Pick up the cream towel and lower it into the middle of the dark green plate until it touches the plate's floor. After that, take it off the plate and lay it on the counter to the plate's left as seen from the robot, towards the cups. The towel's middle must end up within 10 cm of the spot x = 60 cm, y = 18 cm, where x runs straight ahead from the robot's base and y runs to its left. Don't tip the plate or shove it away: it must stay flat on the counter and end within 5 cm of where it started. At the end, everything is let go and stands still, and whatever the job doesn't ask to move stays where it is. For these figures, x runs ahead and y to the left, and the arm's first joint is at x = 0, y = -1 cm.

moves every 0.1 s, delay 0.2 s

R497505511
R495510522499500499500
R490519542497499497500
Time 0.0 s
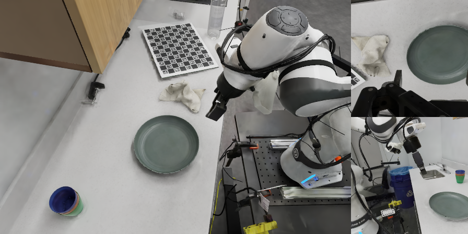C556 R529647360477595519466510407088e661563333

R485526558496498495500
R480534574495497492500
R475538584494496490500
R471541589493496488500
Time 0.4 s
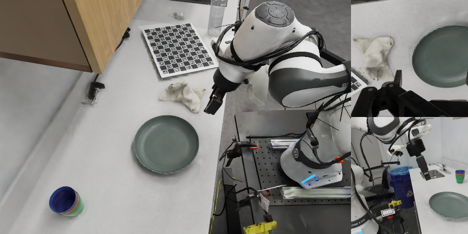C556 R528653372480597514466507406088e652560336

R469542592492496487500
R469543588493496487500
R468542582493496489500
R471540571494496491500
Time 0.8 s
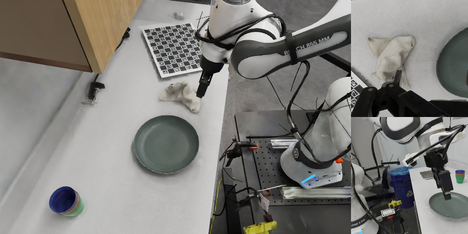C556 R523664396490599506469503405088e630554345

R475538562495497492500
R479534551497498494500
R483530542498498496500
R487523531498498498500
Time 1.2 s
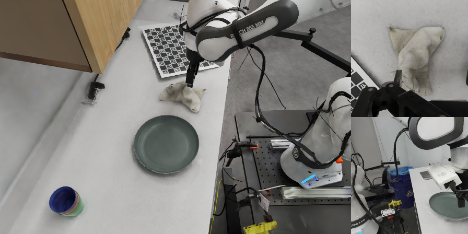C556 R517676415498600502471501404088e607556353

R490517524
R492509516
R494503510
R495499506
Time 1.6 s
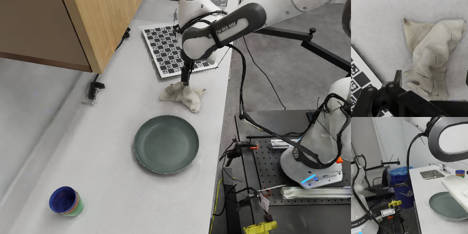C556 R515683423502600500472501404088e596559357

R496498504
R497498503
R497498503
R498498503
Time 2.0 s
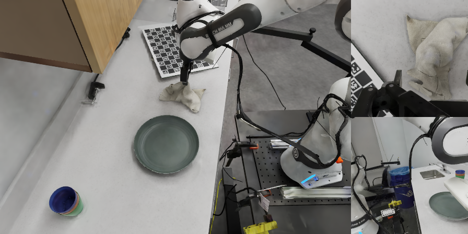C556 R514683423501600500472501404088e594559358

R499499503
R499500502
hold
hold
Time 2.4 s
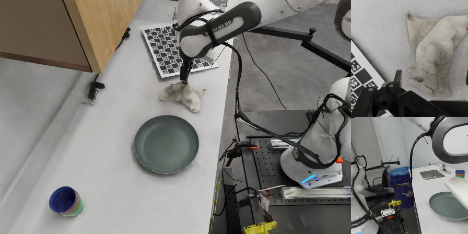C556 R514683424500600500473500404088e594560358

hold
R499513499
R499525499
R499535498
R500541497
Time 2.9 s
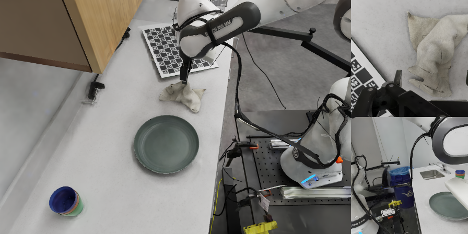C556 R513684425500600500473500404088e593560359

R500537496
R500530495
R501517496500500500460
R501508496500500501460
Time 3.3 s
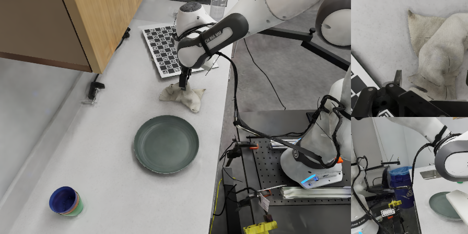C556 R513696425500600500473500404088e587563360

R501501496500500501460
R502498496499500501460
R502498495499500501460
R504501493499500500460
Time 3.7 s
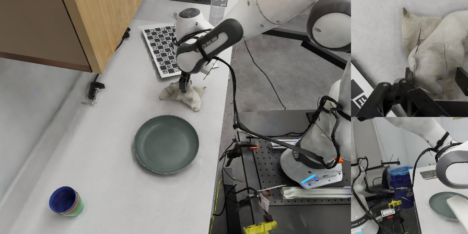C556 R512697425500600501473501404055e585564361

R505504491499500499460
R505505491499500499467
R505503493499500499469
R505503495499500499470
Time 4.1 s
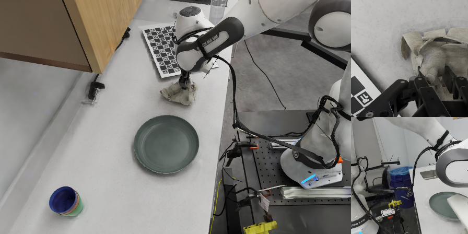C556 R512697425499600501473500404031e586564361

R505503495499500499470
R505503495
R505503495
R505503495
R505503495
R505503495
R505503495
R505503495
R505503495
R505503495
R505503495
R505503495
R505503495
R505503496
R505503496
R505503496
R505503496
R505503496
R505490495
R505478495
R504456492500500501490
R503436489500500502490
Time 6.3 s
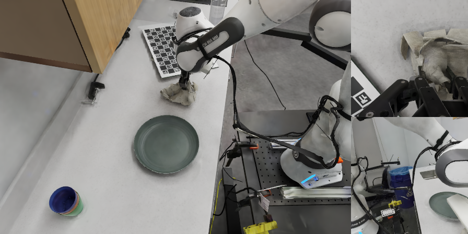C556 R512697425499600500473500404031e588563360

R500419475501500505490
R499410462502501506490
R495421440503501508490
R494435423503501508473
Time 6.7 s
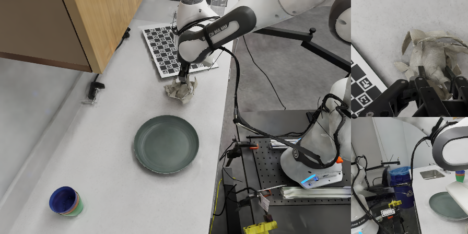C556 R509677419493600501474499404026e599558356

R493458411503501507476
R493474407503502506477
R492486413504502505477
R491491421504502504490
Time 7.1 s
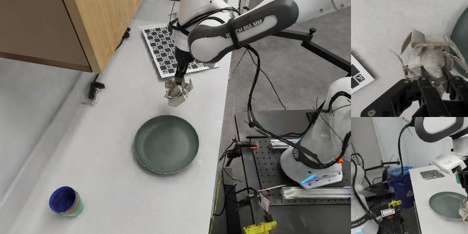C556 R504666396486599501474498403024e611554349

R491496434503502503490
R490498443503502502490
R491502457503502502490
R491505465503503501490
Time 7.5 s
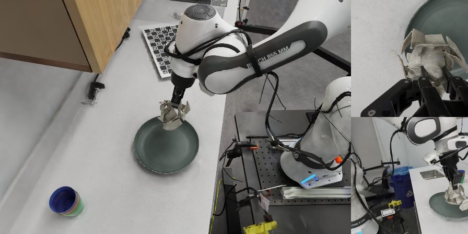C556 R501666372484599502475498403024e616553345

R493507477503503501490
R493509486503502501490
R494506496502502502490
R494502501502502502490
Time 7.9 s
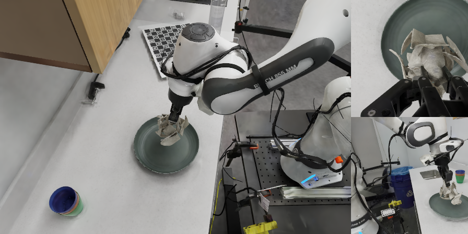C556 R500669361484599502474498403024e616553343

R495498504502502501490
R495495504502502501490
R495494504502502501490
R495494504502502501490
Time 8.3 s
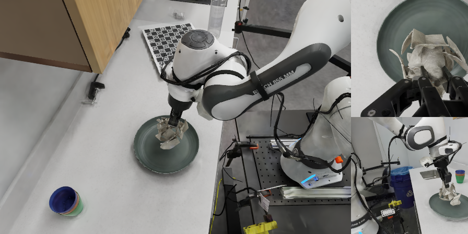C556 R500671360484599502474498403024e615553343

R495494503
R496495502
R497496501
R499498501
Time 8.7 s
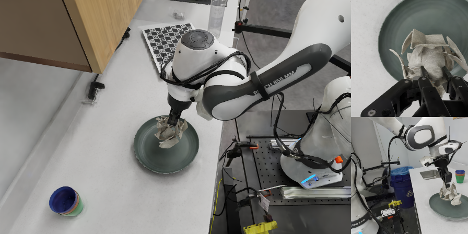C556 R499670361483599504472500404023e615553343

hold
hold
hold
hold
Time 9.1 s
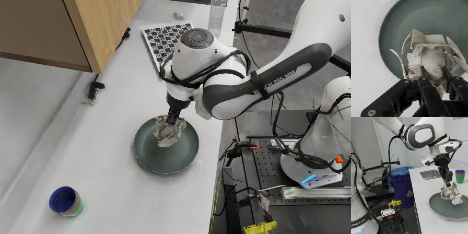C556 R498669361483598505472500404023e614553344

R501512499
R501524500
R501539500
R500550500
R500552500
R500549500
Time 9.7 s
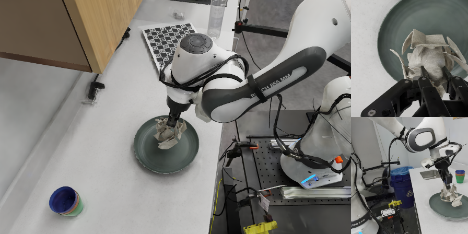C556 R499676361484599504473500404023e610554344

R499539501
R499530501
R500519501
R502513500
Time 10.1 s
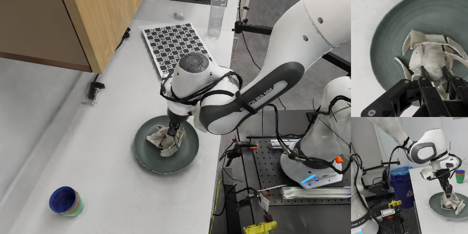C556 R498688361483599504473500404023e602555345

R503510500
R503508500
R503508500
R503508500
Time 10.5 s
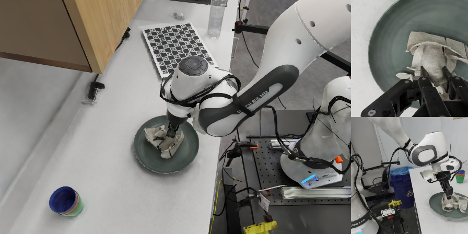C556 R498689361483599504473500404023e601556345

R503508500
R503507500
R504506500
R504506500
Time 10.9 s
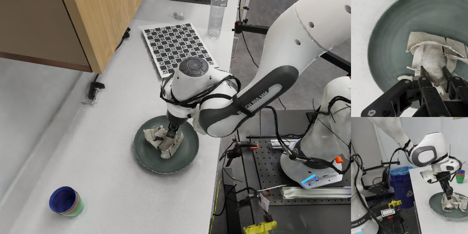C556 R498690361482598505473500404023e601556345

R504506500
R504506500
R504506500
R504506500
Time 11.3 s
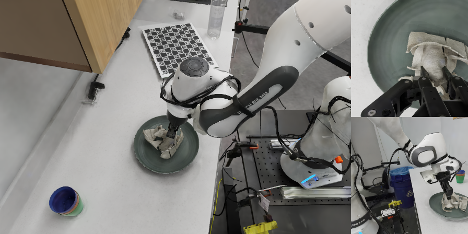C556 R498690361482598505472500404023e601556345

R504506500
R504506500
R504506500
R504506500
R504506500
R504506500
R504494500
R504483500
R503463497
R502444495
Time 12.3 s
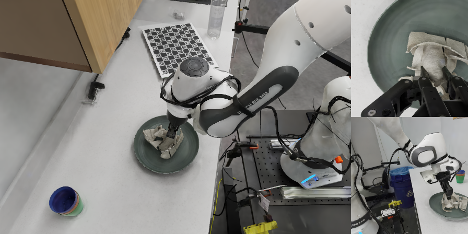C556 R497690361482598505472500404023e602556345

R496428479
R490418464
R484429442
R480445428500500498490
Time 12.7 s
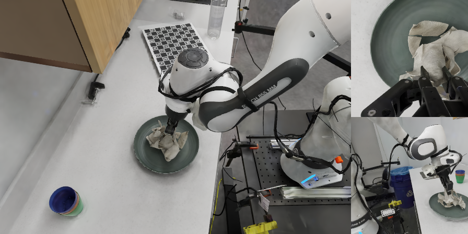C556 R496677358483598505472500404023e607554344

R477466420499500496490
R474481418499500494490
R470490419499500494490
R466494420499500493490
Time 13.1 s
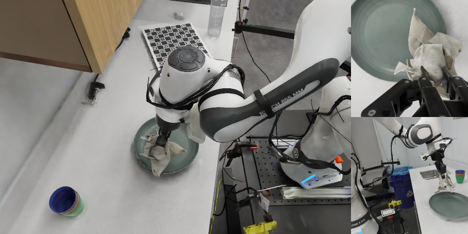C556 R490665335483599504473499404023e609554340

R465504423499500493490
R465513425499500493490
R470528439499501493490
R475540451499501494490
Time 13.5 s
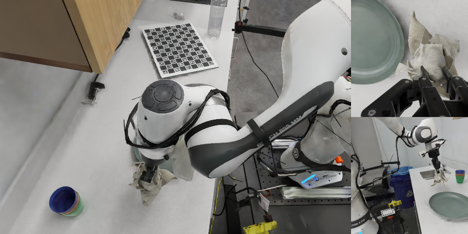C556 R481668309488599502473499404023e596558336

R481546469500501495490
R484546481500500497490
R487538490
R489531494
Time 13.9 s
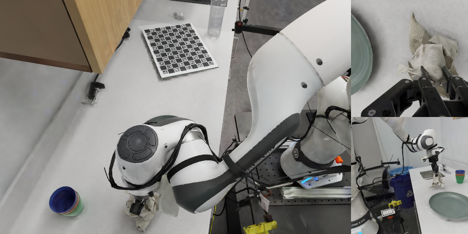C556 R478685299493600503473501404023e583563334

R491520496
R493515497
R497511497
R498507497
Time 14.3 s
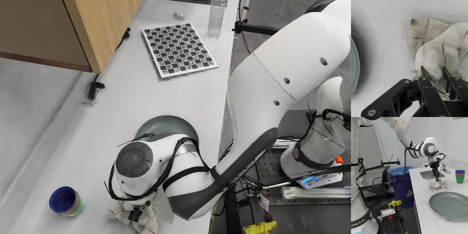C556 R476691299492600502473500404023e578567333

R500507498
R501507498
R501507498
R501507498
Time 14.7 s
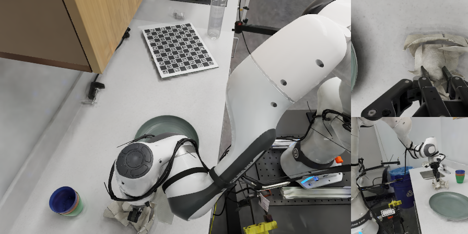C556 R475691298491600502473500404023e577567333

R501507498
R501507498
R501507498
R501507498
R501507498
R501507498
R501507498
R501507498500500498535
R501507498500500498535
R501507498500500498535
R499503498500501499525
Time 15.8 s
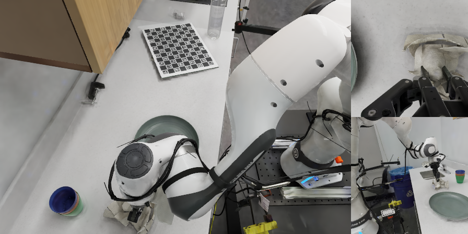C556 R476693298492600502473500404037e577567333

R498499498500500499516
R498498497500500500506
R498496498
R499496499
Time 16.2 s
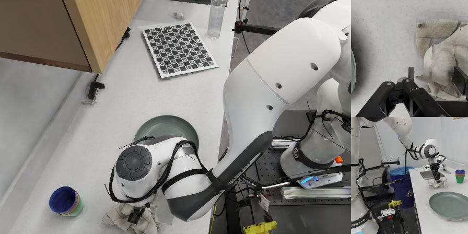C556 R476694298493600502473500404058e576568333

R499496500
R499497501
R500497501
R500498501
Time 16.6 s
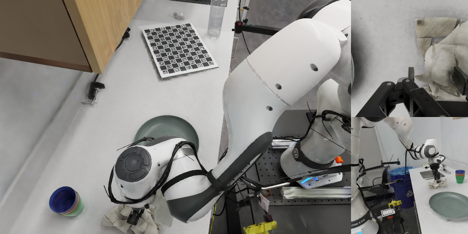C556 R475694298493600502473500404058e576568333

R501498500
R501488500500500499531
R501478500500500499531
R503463500500500499527
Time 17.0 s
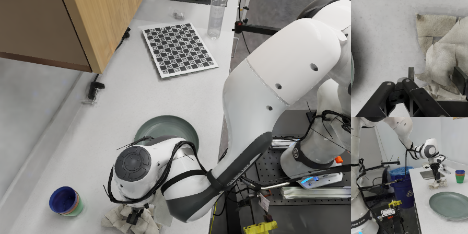C556 R475693298493600502473500404066e576568333

R506449500499500499517
R515443500499500499508
R523442499
R529451500
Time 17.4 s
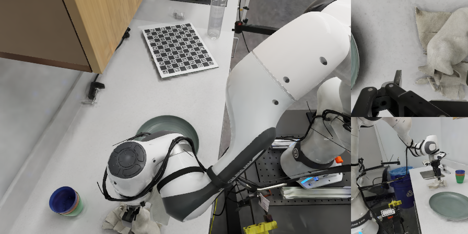C556 R474684298493600503472501404088e579566333

R534461500
R534473502
R533481503
R527488503
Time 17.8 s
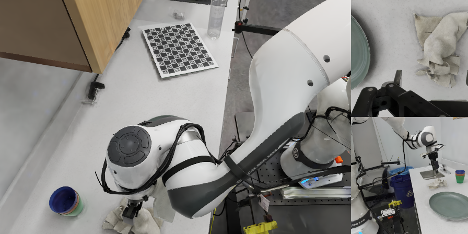C556 R479671297493600503471501404088e587561334

R520493502
R516495502
R513497501
R511497501
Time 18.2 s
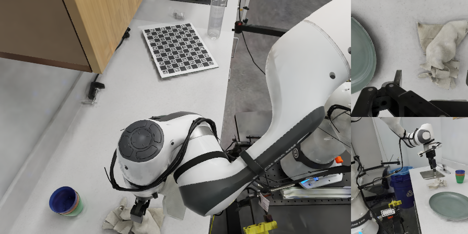C556 R483669298493600504471501404088e592559334

R510497500
R509496501
R506496502
R504497502
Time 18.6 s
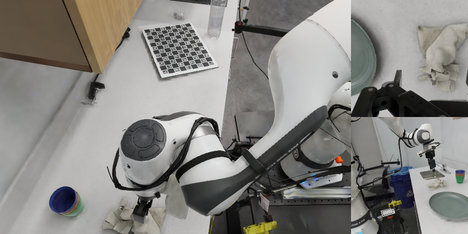C556 R484669298494600502472500404088e593559334

R501499502
hold
R498502500
R498502499
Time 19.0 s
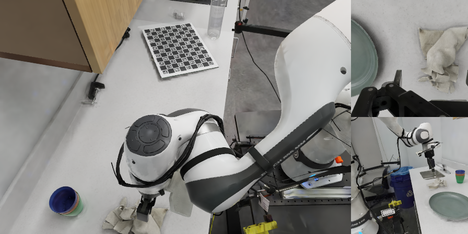C556 R486668298493600502473500404088e595558335

R498501499
R498501499
R498501499
R498501499
R498501499
R498501499
R498501499
R498501499
R498501499
R498500499
R497500499
R498499499
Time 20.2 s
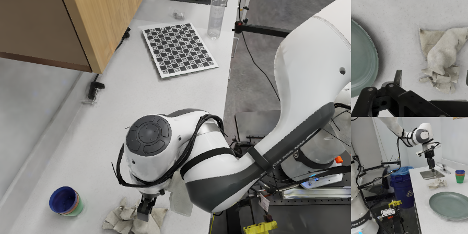C556 R486668298494600502473500404088e595558335

R498500499
hold
hold
hold
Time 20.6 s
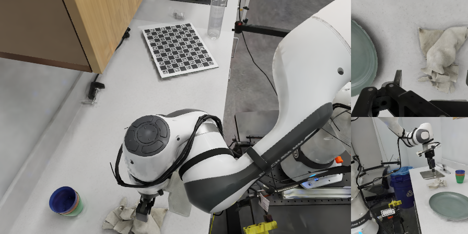C556 R485668298494600502473500404088e594558335

done
